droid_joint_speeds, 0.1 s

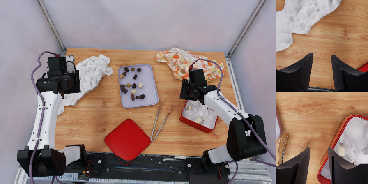R joints 15 84 54 -24 3 17, 340 -209 108, 59 12 -80, 1 -99 -14, 33. L joints 5 68 71 -54 -1 -1, 288 335 240, 63 7 -77, 12 -99 0, 32. Camera -168 14 976, 51 3 -86, 4 -100 -1

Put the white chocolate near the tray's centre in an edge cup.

[0.30, 0.40, 0.33, 0.05, 0.16, 0.27, 0.61, 0.00, 0.00, 0.00, 0.00, 0.00, 0.00, 0.64]
